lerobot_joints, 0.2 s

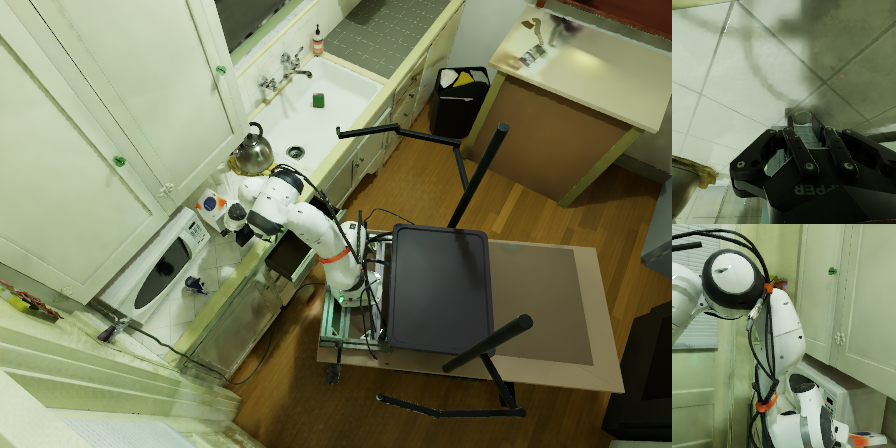R joints -7 33 -22 -130 -56 190 67, 545 -219 14, 33 -22 -92, 55 84 0, 35. Camera -25 549 1644, 5 -46 -89, -99 -11 0
{"j1.pos": -7.1, "j2.pos": 32.7, "j3.pos": -22.0, "j4.pos": -129.6, "j5.pos": -56.2, "j6.pos": 189.7, "j7.pos": 67.0, "grip.pos": 40}

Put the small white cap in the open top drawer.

{"j1.pos": -7.9, "j2.pos": 32.3, "j3.pos": -21.1, "j4.pos": -130.0, "j5.pos": -56.4, "j6.pos": 189.3, "j7.pos": 66.7, "grip.pos": 0}
